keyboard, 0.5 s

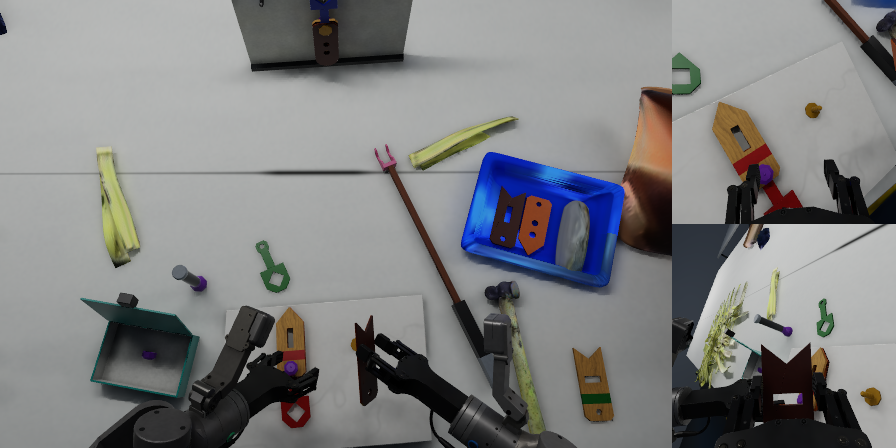R 40 686 34, -77 27 58, 51 80 31, 47. L -80 752 9, 48 80 37, 86 -34 -37, 61. Camera 864, -2 95 30, 100 2 0

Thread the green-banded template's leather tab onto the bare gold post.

R> a27 r47 w34 i9 q8 j25 x43 L> d13 r50 w4 i8 l47
